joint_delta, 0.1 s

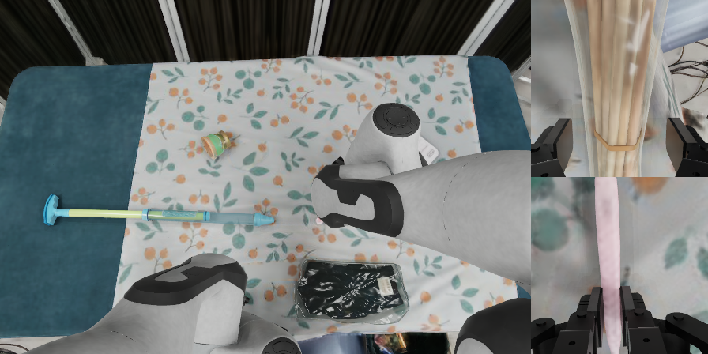R joints 7 20 0 -137 1 156 9, 497 -194 45, 0 0 -100, -75 -67 0, 11. L joints -3 3 -38 -168 56 151 -28, 213 98 30, 16 36 -92, -92 39 0, 57. Camera 211 0 863, 37 0 -93, 1 -100 0

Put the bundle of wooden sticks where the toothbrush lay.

R486457499490500466486489 L502509503505505499501459
